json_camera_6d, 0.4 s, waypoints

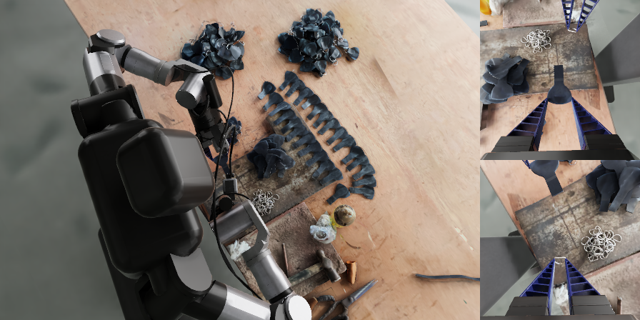R -25 161 1391, -7 -4 100, 99 -9 7, 23. L -68 -14 1433, 23 73 64, -90 40 -13, 50. Camera 1444, 0 -27 -96
{"right": {"position": [-0.025, 0.161, 1.391], "rotation": [-0.082, -0.995, -0.049, 0.994, -0.085, 0.067], "gripper": 0.023}, "left": {"position": [-0.068, -0.014, 1.433], "rotation": [0.358, 0.552, -0.753, -0.905, 0.404, -0.134], "gripper": 0.050}}

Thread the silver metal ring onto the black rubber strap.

{"right": {"position": [-0.012, 0.145, 1.353], "rotation": [-0.191, -0.931, -0.311, 0.967, -0.232, 0.103], "gripper": 0.016}, "left": {"position": [-0.053, 0.019, 1.415], "rotation": [0.326, 0.483, -0.813, -0.920, 0.361, -0.154], "gripper": 0.036}}
